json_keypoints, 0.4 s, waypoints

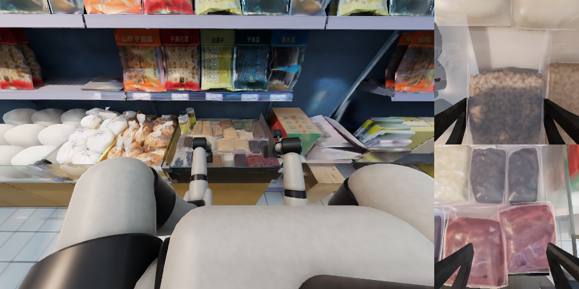R 511 -242 122, 58 -1 -82, -1 -100 0, 75. L 529 146 22, 33 1 -94, 5 -100 0, 74. Base. Camera 65 61 644, 70 0 -72, 0 -100 0
{"right": {"points": [442.0, -241.5, 219.6, 511.8, -194.5, 121.6, 510.8, -289.8, 121.6]}, "left": {"points": [489.1, 144.2, 135.2, 531.3, 98.7, 22.2, 526.1, 193.0, 21.7]}, "base": [0.0, 0.0, 0.000]}

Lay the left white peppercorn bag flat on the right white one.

{"right": {"points": [442.1, -241.1, 219.4, 511.9, -194.7, 121.3, 510.8, -289.3, 121.3]}, "left": {"points": [486.8, 145.2, 129.3, 527.3, 99.3, 15.6, 521.8, 194.7, 15.2]}}
